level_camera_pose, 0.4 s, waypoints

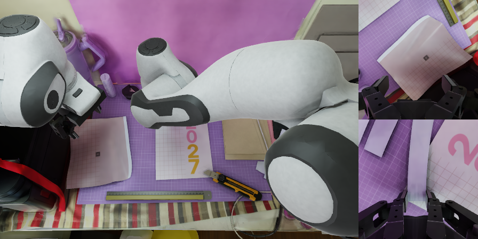R -59 731 411, 0 100 0, 55 0 -84, 28. L -252 581 301, 0 100 -1, -52 -1 -86, 85. Camera 757, 1 88 47, 100 -1 0
R485683353500600500555500416028 L437645325500600499448499414085

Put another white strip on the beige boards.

R485673353500600500555500416000
